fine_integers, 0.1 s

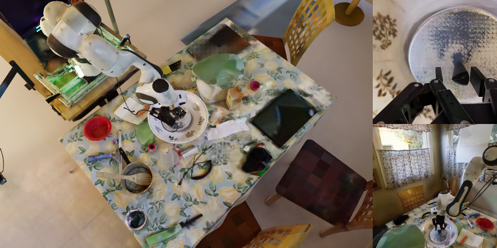R 560 115 70, 7 20 -98, -99 -13 -10, 42. Camera 1058 -374 1369, -29 33 -90, 75 66 0
55958,11475,7040,-22195,19208,1171,4169

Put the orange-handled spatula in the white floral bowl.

54710,10137,11240,-22108,19768,1149,4238
